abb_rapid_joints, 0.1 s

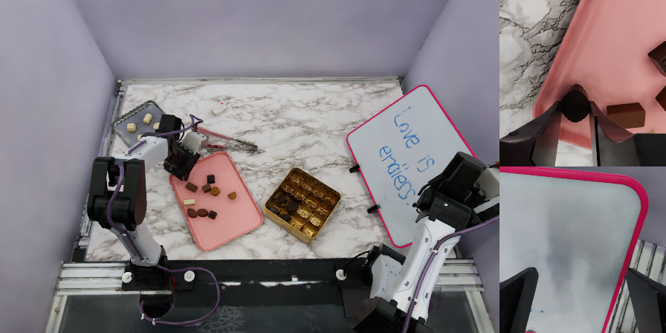R joints -35 40 47 -42 31 21, 138 -490 219, 28 -82 -50, -95 -32 0, 88. L joints -6 99 59 -33 10 29, 326 262 24, 26 -20 -94, -60 -80 0, 27. Camera -176 45 953, 50 0 -87, -1 -100 0
T_ROB_R: MoveAbsJ [-34.7,40.1,46.5,-41.7,31.3,20.6], vmax, fine, tool0;
T_ROB_R: g_MoveTo 88.4;
T_ROB_L: MoveAbsJ [-6.4,98.9,59.0,-32.9,10.0,29.2], vmax, fine, tool0;
T_ROB_L: g_MoveTo 26.6;

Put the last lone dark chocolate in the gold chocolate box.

T_ROB_L: MoveAbsJ [-6.3,97.6,61.5,-36.6,10.1,29.4], vmax, fine, tool0;
T_ROB_L: g_MoveTo 15.0;
